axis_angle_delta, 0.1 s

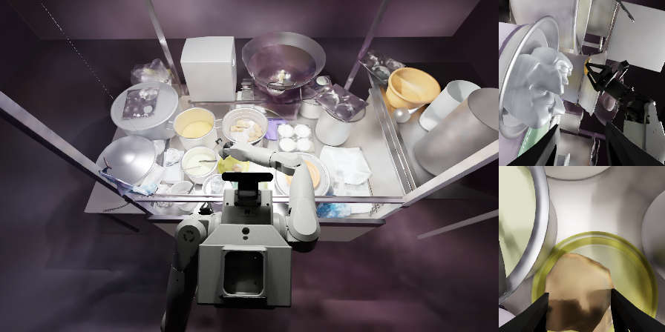R 662 198 188, 36 29 -89, 67 -74 3, 50. L 277 271 210, 99 0 -15, 15 17 97, 38. Camera -197 -31 1553, 49 3 -87, 2 -100 -2

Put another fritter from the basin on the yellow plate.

right position: 0.0 0.1 -2.3; rotation: -0.59 0.47 0.65 1.1; gripper: 4.7
left rotation: 0.52 0.51 0.68 0.1; gripper: 3.8
